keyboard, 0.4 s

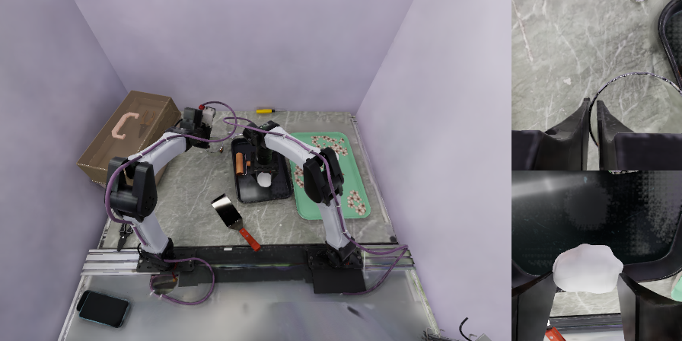R 53 797 430, 5 100 0, 100 -5 -1, 59. L -196 749 577, 16 73 67, 97 1 -24, 5. Camera 862, 2 86 50, 100 -2 0

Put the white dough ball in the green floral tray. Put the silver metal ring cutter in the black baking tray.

R> d105 r3 s19 i1 e14 j1 x23 L> d105 f1 w31 x5
